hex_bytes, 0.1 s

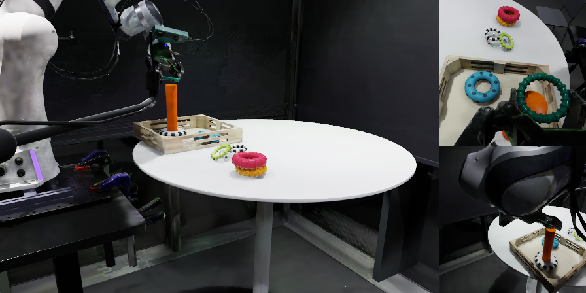R -176 144 1397, 32 59 -74, -84 -19 -51, 64. Camera 359, 0 27 96, 100 0 0

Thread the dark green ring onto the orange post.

8058077FC8057FD805BC9
